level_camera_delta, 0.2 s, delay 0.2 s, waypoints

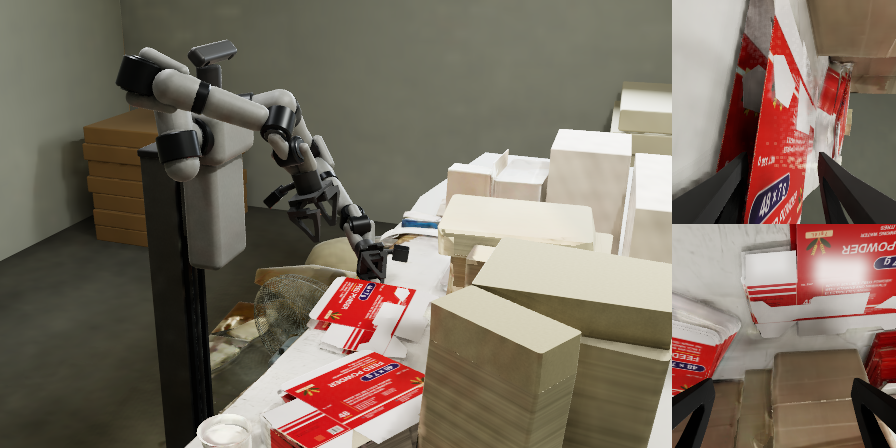R -27 575 1547, 30 95 -3, 38 -9 92, 85. L 113 800 1769, 29 34 -90, 7 -94 -34, 44. Camera 841, 0 34 94, 100 0 0

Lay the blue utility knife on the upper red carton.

R489495479501500500502 L498509505514500509501
